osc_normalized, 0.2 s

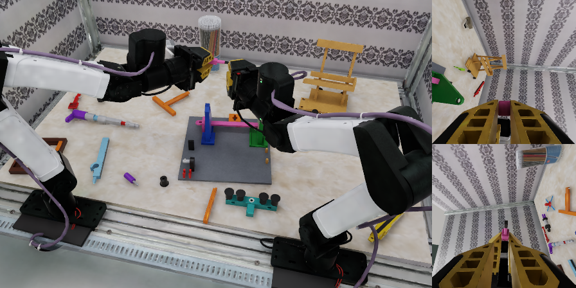R 295 -46 268, 78 62 -1, -9 9 -99, 16. L 322 15 269, 80 -57 -17, 14 -11 98, 11. Camera -433 -181 755, 69 17 -70, 23 -97 -1

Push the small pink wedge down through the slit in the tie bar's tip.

[0.054, -0.049, -0.030, -0.169, -0.020, -0.017, 0.67, -0.030, 0.026, 0.098, 0.208, -0.048, -0.072, 1.00]
